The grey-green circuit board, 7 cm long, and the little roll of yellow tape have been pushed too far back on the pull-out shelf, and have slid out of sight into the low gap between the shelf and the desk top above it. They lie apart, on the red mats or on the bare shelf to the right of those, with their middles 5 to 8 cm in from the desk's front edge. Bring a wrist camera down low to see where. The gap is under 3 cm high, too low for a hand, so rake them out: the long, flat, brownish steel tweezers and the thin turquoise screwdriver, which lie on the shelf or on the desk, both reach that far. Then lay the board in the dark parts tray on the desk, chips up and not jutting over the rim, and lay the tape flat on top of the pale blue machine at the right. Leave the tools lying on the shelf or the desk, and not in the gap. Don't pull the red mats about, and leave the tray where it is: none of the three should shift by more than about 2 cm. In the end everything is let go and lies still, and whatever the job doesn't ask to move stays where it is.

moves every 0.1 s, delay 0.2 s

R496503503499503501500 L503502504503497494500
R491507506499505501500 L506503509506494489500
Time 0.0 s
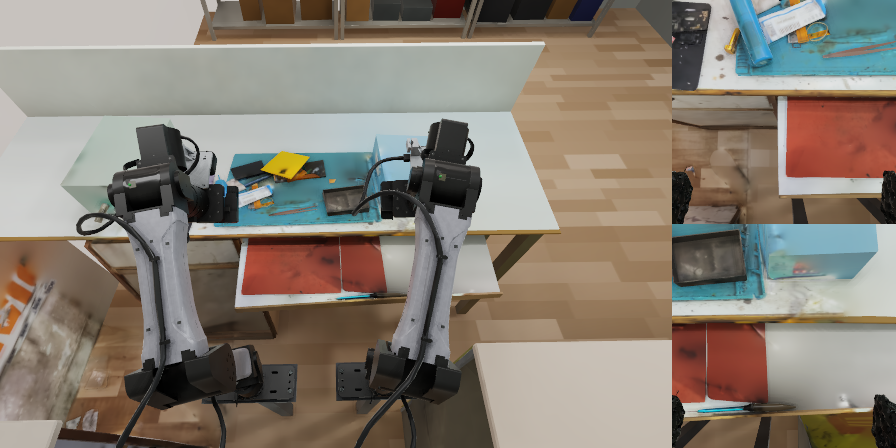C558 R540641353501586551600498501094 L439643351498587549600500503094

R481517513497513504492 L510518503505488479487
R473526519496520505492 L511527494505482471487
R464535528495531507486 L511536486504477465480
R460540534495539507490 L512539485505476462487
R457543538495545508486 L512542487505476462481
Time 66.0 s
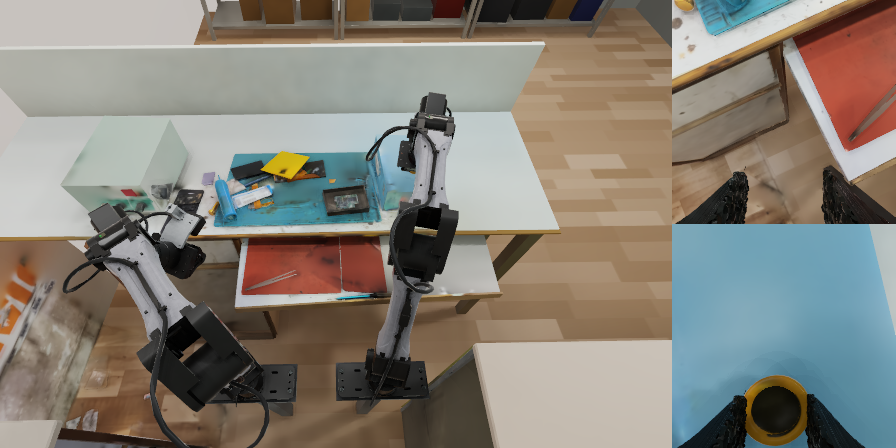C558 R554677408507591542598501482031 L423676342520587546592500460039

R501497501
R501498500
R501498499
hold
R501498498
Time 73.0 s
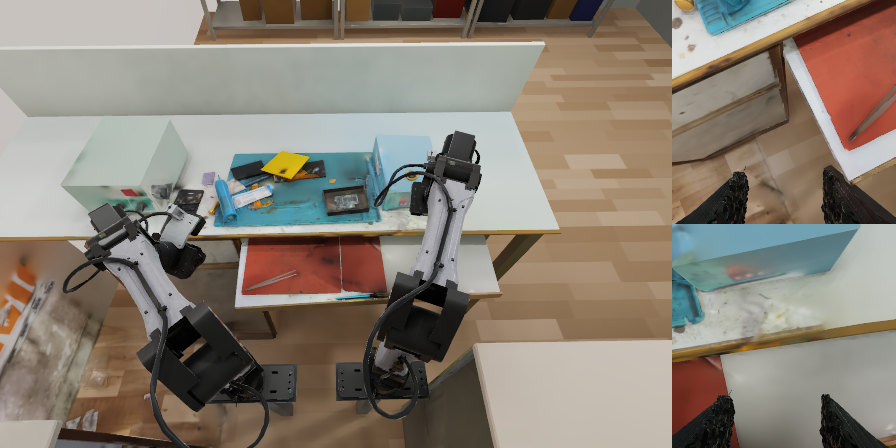C558 R555668368505592540599500486045 L422676342520587546592500460039

hold
hold
hold
hold
hold
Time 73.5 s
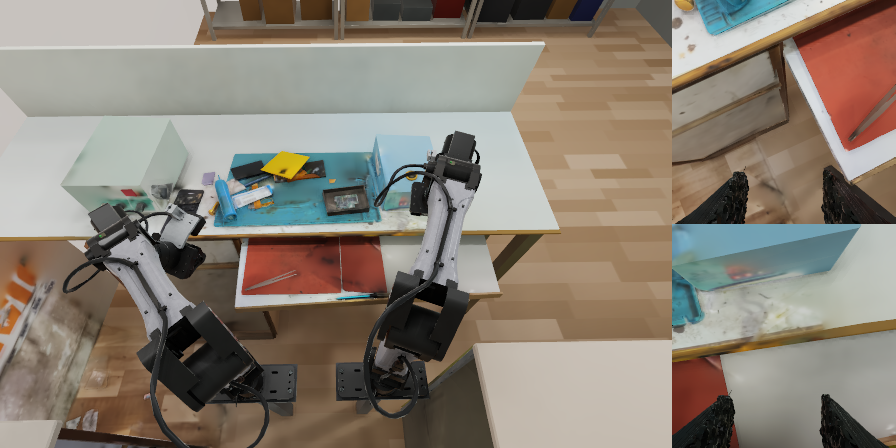C558 R555668368505592540599501486045 L422676342520587546592500460039

done
